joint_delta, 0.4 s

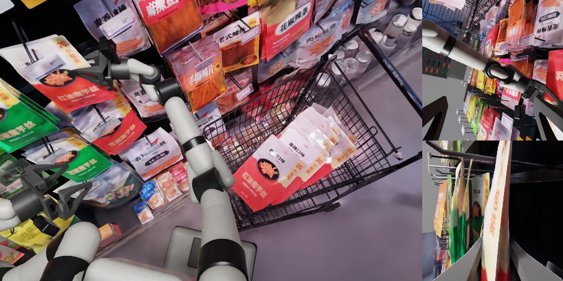R joints -40 -22 -29 -60 32 5 -67, 482 301 1306, -28 91 29, 96 30 0, 22. L joints 37 58 119 -139 35 -83 -73, 209 202 1305, 74 -44 -52, 38 90 -22, 90. Camera 116 -202 1954, 32 17 -93, 19 -98 -11

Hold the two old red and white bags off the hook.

R516539476431524524522493 L500500500500500500500499
